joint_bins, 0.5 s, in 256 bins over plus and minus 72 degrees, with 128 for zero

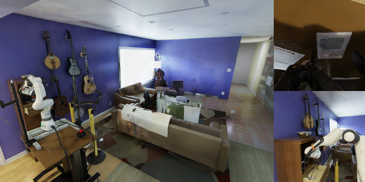R joints 5 8 -5 -126 40 164 -53, 666 -2 247, 54 18 -82, -32 95 0, 66. Camera -2014 610 1016, 56 -78 -28, -81 -58 0

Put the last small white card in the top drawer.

130 131 126 130 124 127 132 193
